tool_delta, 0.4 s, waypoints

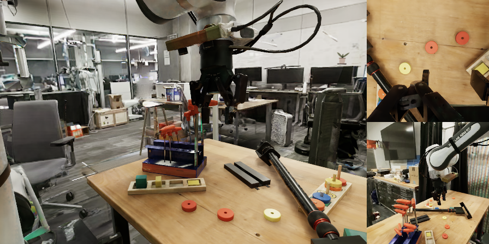R 72 104 483, -2 98 -19, -74 11 66, 54. Camera 315, -1 21 98, 100 3 0

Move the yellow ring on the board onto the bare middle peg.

R358394522493492505499
